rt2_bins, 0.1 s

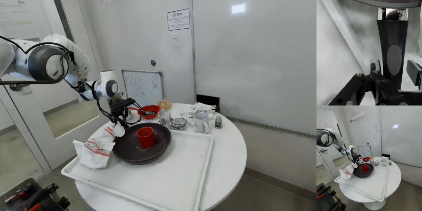R 682 240 57, -2 -1 -100, -96 29 2, 46. Camera 128 -524 584, 70 56 -43, 56 -81 -15

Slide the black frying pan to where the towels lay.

0 128 128 128 128 128 128 237
